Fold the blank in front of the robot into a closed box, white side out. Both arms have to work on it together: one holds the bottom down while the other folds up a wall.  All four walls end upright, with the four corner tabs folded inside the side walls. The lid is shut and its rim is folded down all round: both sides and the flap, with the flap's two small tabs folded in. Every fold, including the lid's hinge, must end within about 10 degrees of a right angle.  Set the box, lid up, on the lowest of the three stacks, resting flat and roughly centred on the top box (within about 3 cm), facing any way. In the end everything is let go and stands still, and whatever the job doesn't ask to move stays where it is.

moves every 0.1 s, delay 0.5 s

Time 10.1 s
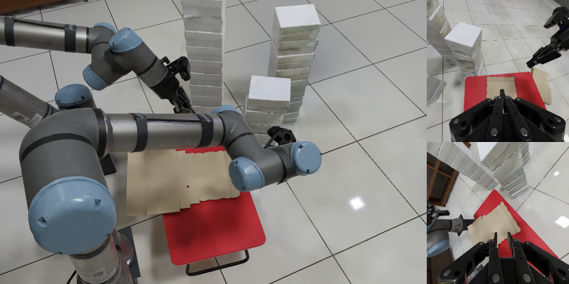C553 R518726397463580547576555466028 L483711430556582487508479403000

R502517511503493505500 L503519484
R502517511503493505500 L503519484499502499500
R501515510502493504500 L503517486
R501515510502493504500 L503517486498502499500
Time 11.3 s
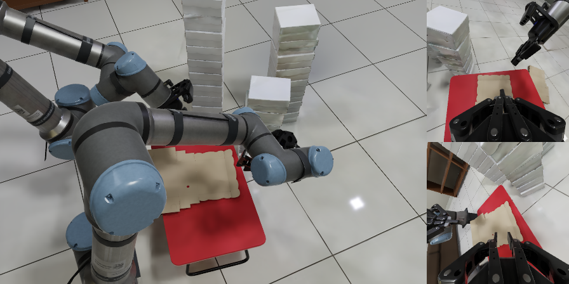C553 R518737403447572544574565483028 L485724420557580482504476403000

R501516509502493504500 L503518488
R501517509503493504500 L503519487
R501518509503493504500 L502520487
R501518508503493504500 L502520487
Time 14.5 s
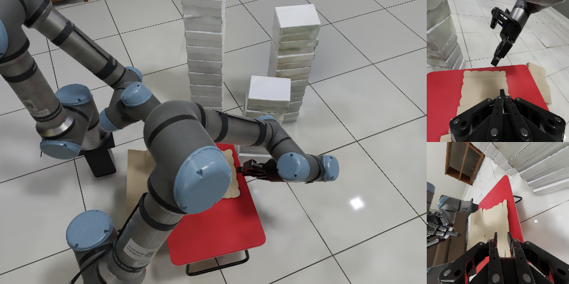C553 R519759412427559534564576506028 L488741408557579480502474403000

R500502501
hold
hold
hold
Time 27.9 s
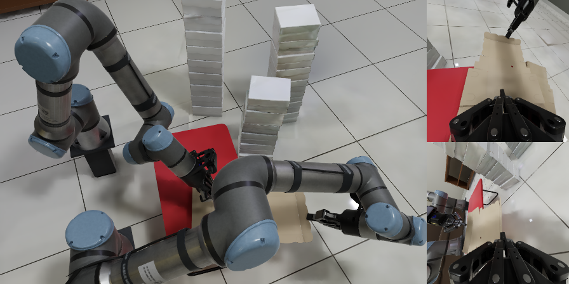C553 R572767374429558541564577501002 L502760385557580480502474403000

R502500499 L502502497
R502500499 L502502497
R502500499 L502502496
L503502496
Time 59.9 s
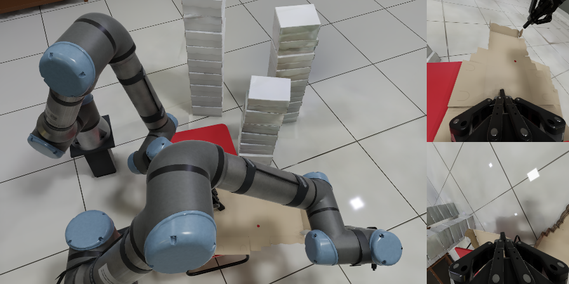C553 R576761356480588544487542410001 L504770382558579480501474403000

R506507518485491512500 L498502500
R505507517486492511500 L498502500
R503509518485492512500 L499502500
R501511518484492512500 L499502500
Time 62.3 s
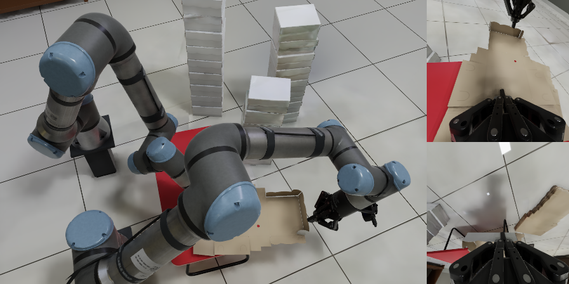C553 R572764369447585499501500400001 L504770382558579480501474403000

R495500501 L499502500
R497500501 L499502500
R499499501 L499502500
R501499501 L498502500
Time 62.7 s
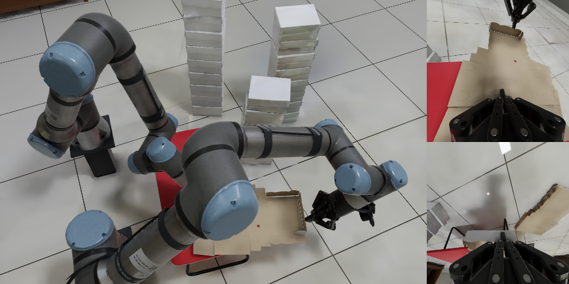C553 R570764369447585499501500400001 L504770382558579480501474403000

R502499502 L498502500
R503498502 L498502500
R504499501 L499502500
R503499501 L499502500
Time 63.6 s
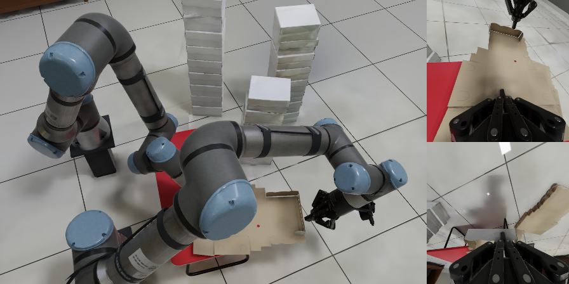C553 R570763369447585499501500400001 L504770382558579480501474403000

L498502500
L499502500
L499502500
L499502500
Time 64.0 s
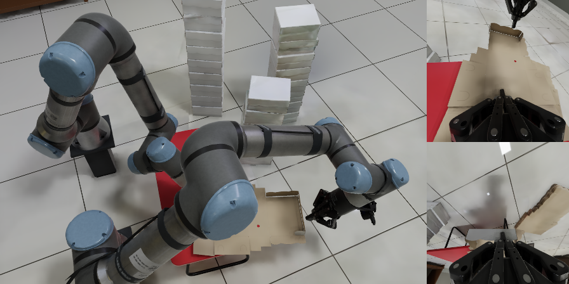C553 R571763370447585499501500400001 L504770382558579480501474403000

L498502500
L498502500
L498502500
L499502500
L499502500
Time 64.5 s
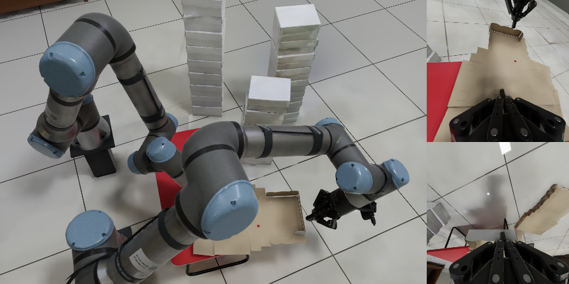C553 R571763369447585499501500400001 L504770382558579480501474403000

L499502500
R502499495 L498502500
R503499489501500499500 L498502500
R505499483 L498502500
R505499482502501498500 L498502500
R505499480504501496500 L498502500
R505498479507502493500 L499502500
R504497478509503491500 L499502500
R504497479510503491500 L499502500
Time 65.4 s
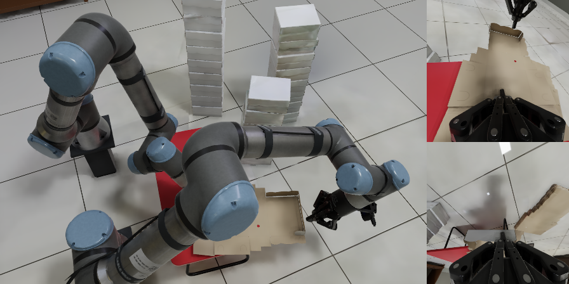C553 R571763368447585500501500400001 L504770382558579480501474403000

R502498479511503490500 L498502500
R501499479511503490500 L498502500
R500499478512503489500 L498502500
R499499480511503490500 L498502500
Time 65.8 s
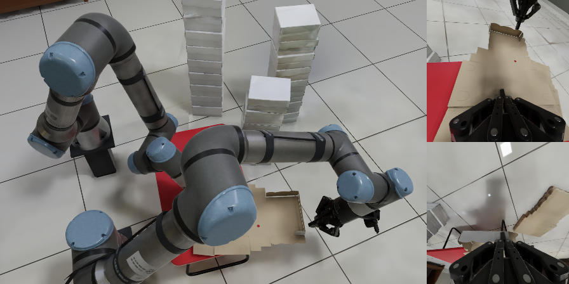C553 R572763364449586502501503400001 L504770382558579480501474403000

R496500480511503490500 L498502500
R494501480511503490500 L499502500
R492501480512503489500 L499502500
R491501482511503490500 L499502500
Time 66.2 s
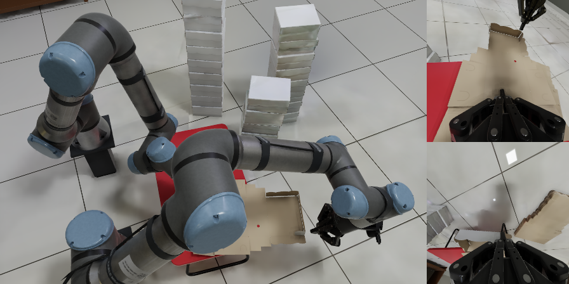C553 R573763359456589511499512401001 L504770382558579480501474403000

R489503484511503490500 L498502500
R486504486511503490500 L498502500
R484505488512504489500 L498502500
R484505490511503490500 L498502501
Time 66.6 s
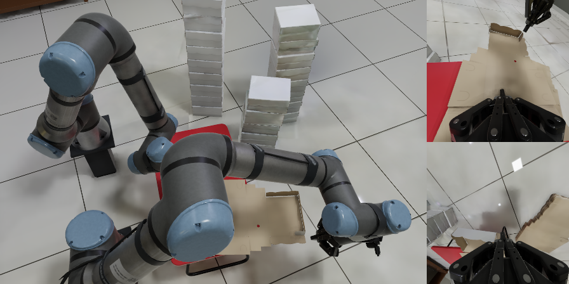C553 R572764354464591521498521402001 L504770382558579480501474403000

R483506492511503490500 L499502500
R482507494511503490500 L499502500
R481508495512503489500 L499502500
R482508496511503490500 L498502500
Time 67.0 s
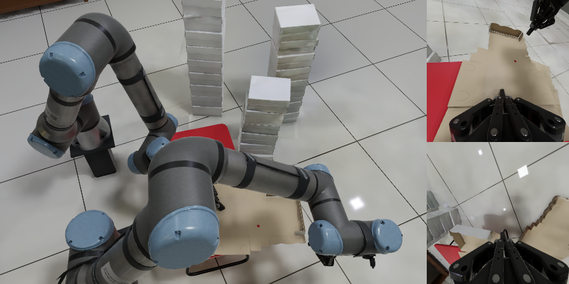C553 R570765349472591530497531405001 L504770382558579480501474403000

R482509498511503490500 L498502500
R482509499512504490500 L498502501
R482510501512504489500 L499502500
R483509501511503490500 L499502500
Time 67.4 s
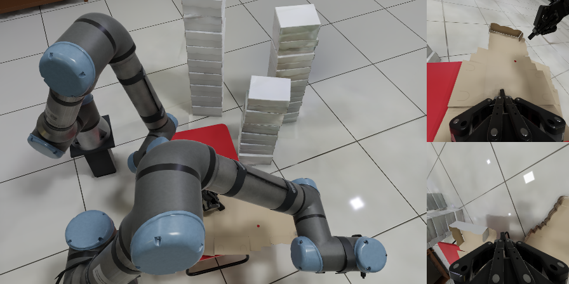C553 R566767347481590539498540408001 L504770382558579480501474403000

R482510502509503491500 L498502500
R482511502508502493500 L498502500
R486509508505501495500 L498502500
R490506514503501497500 L499502500
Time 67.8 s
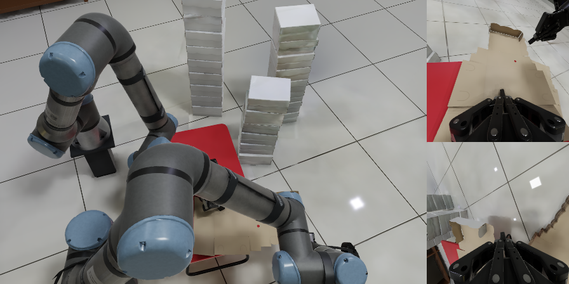C553 R561769347489587548499548413001 L504770382558579480501474403000

R494504516 L499502500
R496496515 L499502500
R497489513 L498502500
R498483510 L498502501
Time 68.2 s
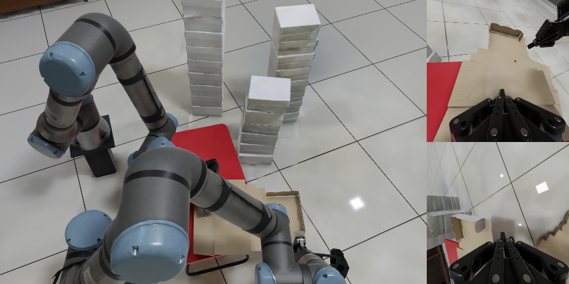C553 R557772347497583555500555417001 L504770382558579480501474403000

R498482508 L498502500
R497481509 L498502500
R496481511 L498502500
R497484510 L499502500
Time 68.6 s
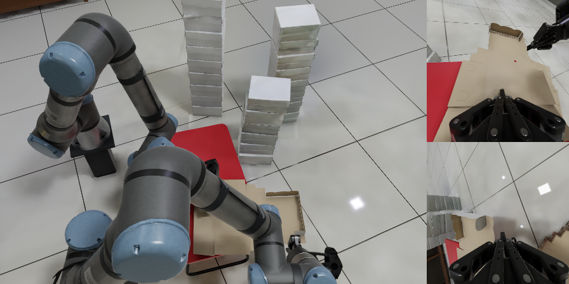C553 R555773350499582557501557418001 L504770382558579480501474403000

R495486513 L499502500
R494488516 L498502500
R494490515 L498502500
R495493513 L498502500
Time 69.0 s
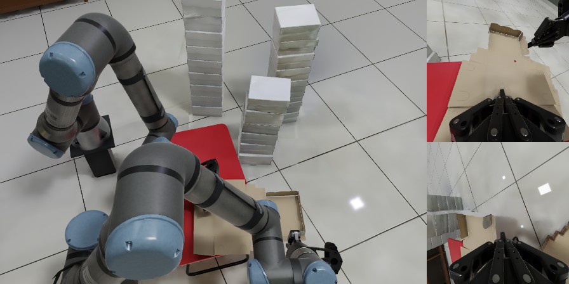C553 R555770352499582557501557418001 L504770382558579480501474403000

R496495511 L498502500
R497495503 L498502500
R498495497 L498502500
R497501495504500500500 L498502500
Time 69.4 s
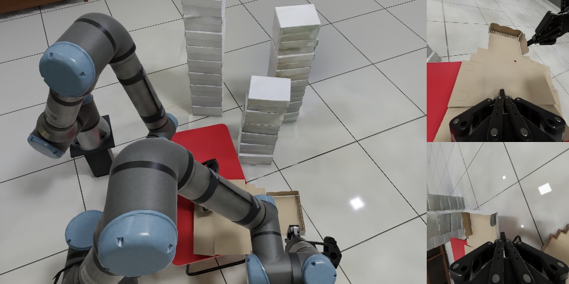C553 R554766355499582557501557418001 L504770382558579480501474403000

R496507495507500500500 L499502500
R494513496510500500500 L499502500
R494516498510500500500 L498502500
R495519500511500500500 L498502500
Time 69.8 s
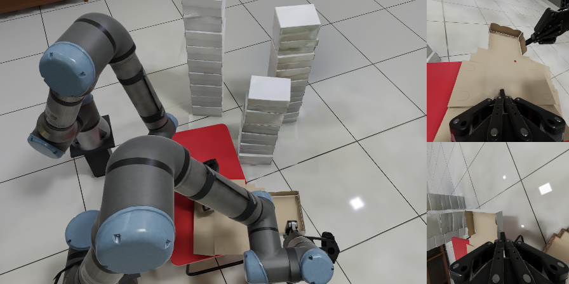C553 R553765357499582557501557418001 L504770382558579480501474403000

R496520501512500500500 L498502500
R496522501512500500500 L498502500
R497520501511500500500 L499502500
R497520502514500500500 L499502500
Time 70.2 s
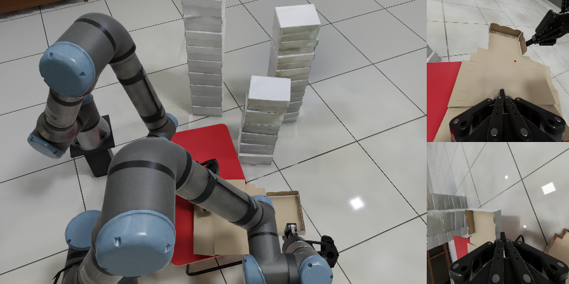C553 R552766356499579561501561421001 L504770382558579480501474403000

R498521503517500500500 L499502500
R499515508514500500500 L498502500
R500509514511500500500 L498502500
R500504518506500500500 L498502500
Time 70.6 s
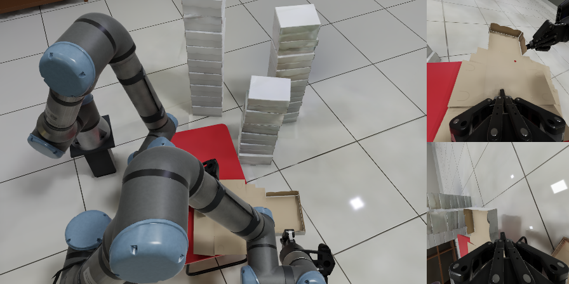C553 R551771356499573568501568427001 L504770382558579480501474403000

R500501518503500500500 L498502500
R499494515 L498502500
R498488510 L498502500
R497482506 L499502500
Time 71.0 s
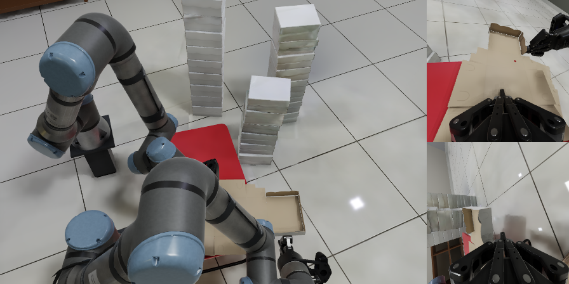C553 R550776357499565576501576435001 L504770382558579480501474403000

R498477503 L499502500
R497476502 L498502500
R496475501 L498502500
R494475501 L498502500
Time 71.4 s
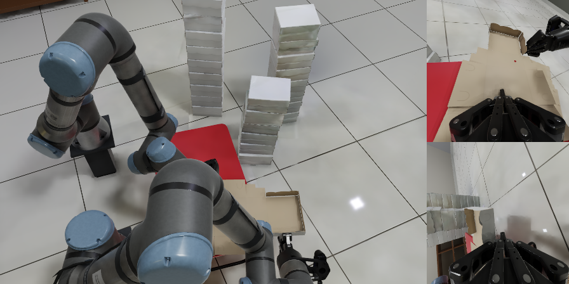C553 R551776360499562578501578438001 L504770382558579480501474403000

R493475501 L498502500
R492475501 L499502500
R490476501 L499502500
R488477501 L499502500
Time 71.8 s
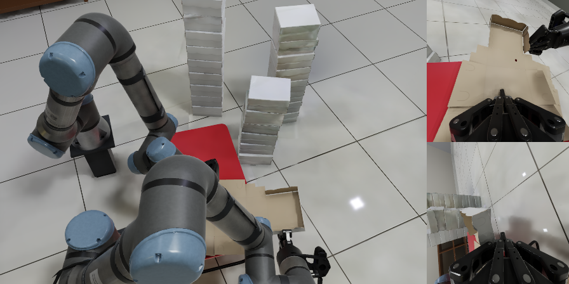C553 R550772361499562579500579438001 L504770382558579480501474403000

R487478501 L498502500
R486478501 L498502500
R484479501 L498502500
R483480501 L498502500
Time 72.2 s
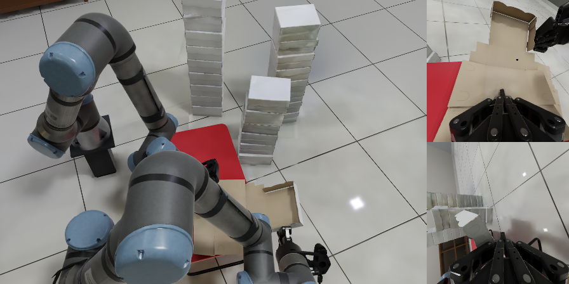C553 R548766361499562579500579438001 L504770382558579480501474403000

R482481501 L499502500
R482482501 L499502500
R487487498 L499502500
R492492496 L498502500
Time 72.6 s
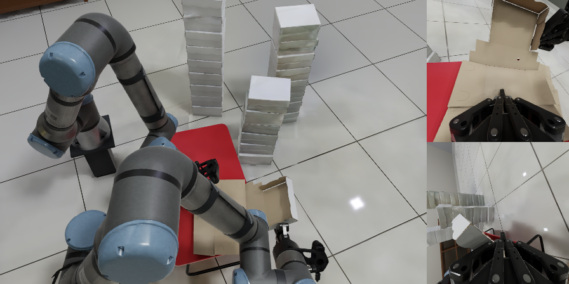C553 R546761361499562579500579438001 L504770382558579480501474403000

R497496494 L498502500
R500498492 L498502500
R501499492 L498502500
R502499493 L499502500
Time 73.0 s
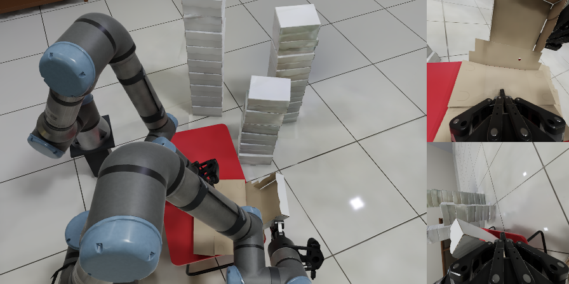C553 R542757361499562579500579438001 L504770382558579480501474403000

R502499493 L499502500
R502500494 L499502500
R502500495 L498502500
R502501495 L498502500
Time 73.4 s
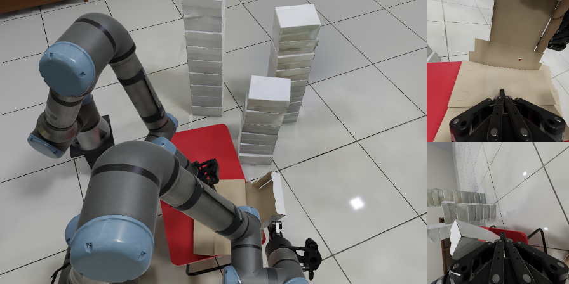C553 R540756360498562579500579438001 L504770382558579480501474403000

R502501495 L498502500
R502501496 L498502500
R502501496 L499502500
R502501496 L499502500
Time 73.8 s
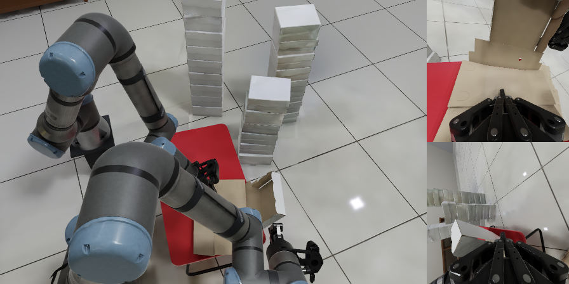C553 R541755358499562579501579438001 L504770382558579480501474403000

R501501496 L499502500
R501501496 L498502500
R501501496 L498502500
R501501496 L498502500
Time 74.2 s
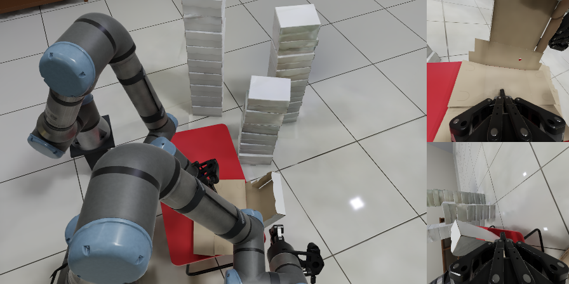C553 R541756357499562579501579438001 L504770382558579480501474403000

R502500496 L498502500
R502500497 L499502500
R501500497 L499502500
L499502500
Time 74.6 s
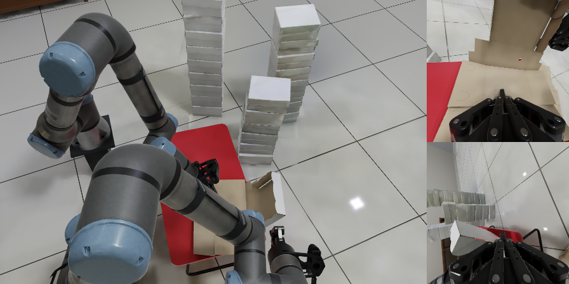C553 R541756357499562579501579438001 L504770382558579480501474403000

L498502500
L498502500
L498502500
L498502500
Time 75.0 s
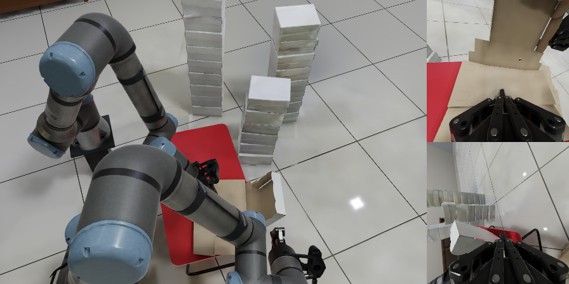C553 R542756356499562579501579438001 L504770382558579480501474403000

L499502500
L499502500
L499502500
L499502500
L498502500
L498502500
L498502500
R498504497 L498502500
R495507493500502500500 L499502500
R492510489 L499502500
R490513486500503500500 L499502500
R489514484500503500500 L498502500
R488515484500504500500 L498502500
R486515486500504500500 L498502500
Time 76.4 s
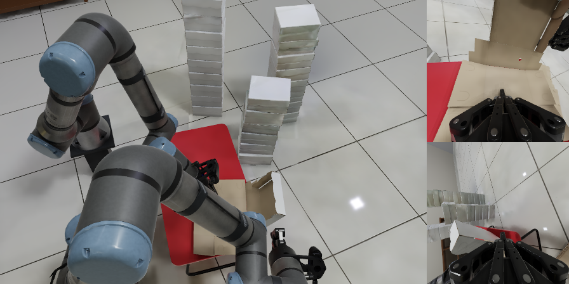C553 R542756355499562579501579438001 L504770382558579480501474403000

R485516489500504500500 L498502500
R483516492500504500500 L499502500
R482517494500504500500 L499502500
R482517495500504500500 L499502500
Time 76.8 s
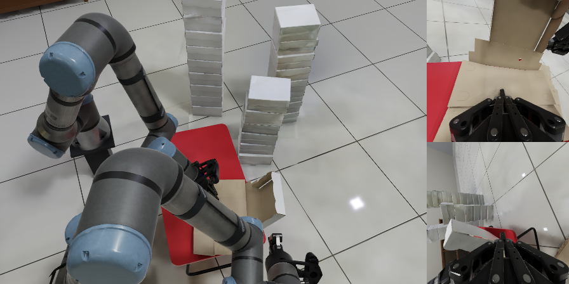C553 R540758352500562579499579438001 L504770382558579480501474403000

R484515496500503500500 L498502500
R483507498 L498502500
R483499500 L498502500
R485495501 L498502500
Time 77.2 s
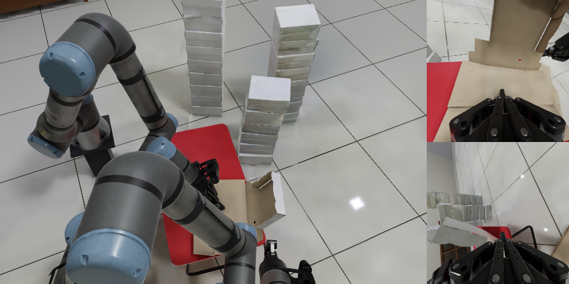C553 R536763349503562579497579438001 L504770382558579480501474403000

R485490504 L499502500
R484488506 L499502500
R487490505 L499502500
R487490509 L498502500
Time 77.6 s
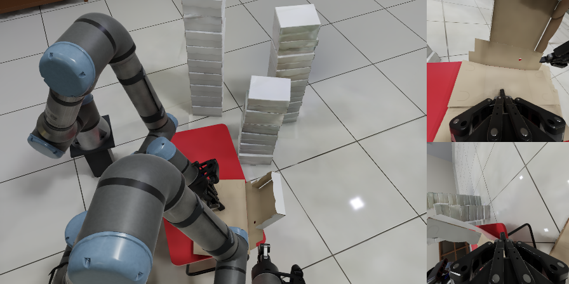C553 R532766348505562578496579438001 L504770382558579480501474403000

R487490511 L498502500
R489491511 L498502500
R490491514 L498502500
R490491517 L499502500
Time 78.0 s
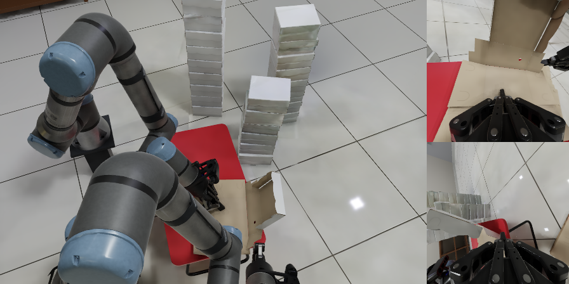C553 R529765348505562578495578438001 L504770382558579480501474403000

R492493516 L499502500
R493494517 L499502500
R495495517 L498502500
R495496515 L498502500
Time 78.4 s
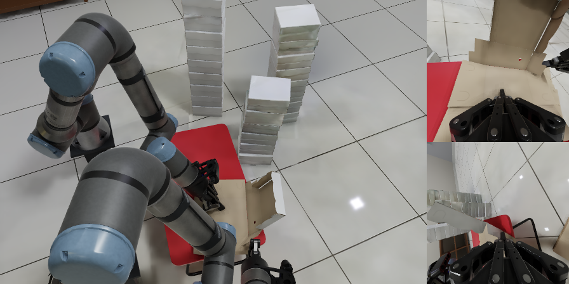C553 R526763350505562578495578438001 L504770382558579480501474403000

R496497514 L498502500
R497496506 L498502500
R498495499 L499502500
R493495494 L499502500
